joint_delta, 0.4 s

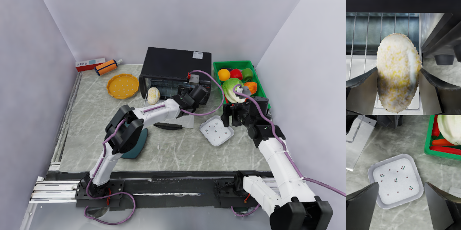R joints 1 53 41 -24 -12 -8, 287 -272 173, 78 21 -59, 25 -97 -1, 74. L joints -53 129 104 -18 -38 -28, 423 -91 111, 84 -8 -54, -11 -99 -2, 59. Camera -120 11 855, 51 -3 -86, -2 -100 2

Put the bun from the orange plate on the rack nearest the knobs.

R500500500500500500501 L509503492516519509498
